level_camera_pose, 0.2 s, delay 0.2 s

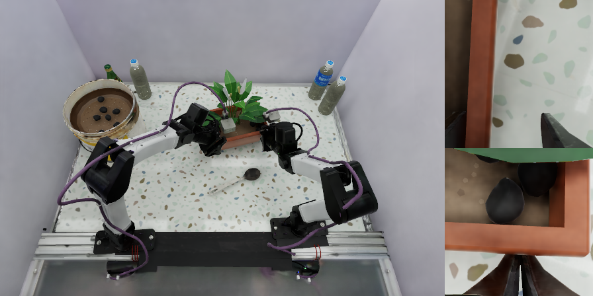R 182 879 570, -31 49 81, 94 1 35, 0. L 3 857 511, 68 69 24, 34 0 -94, 44. Camera 951, 2 86 51, 100 -2 0
R545720392469549581594501535000 L501714378568569524534500406044

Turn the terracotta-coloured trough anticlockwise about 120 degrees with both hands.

R545720398459549577588500547000 L505714374565569532545499411045
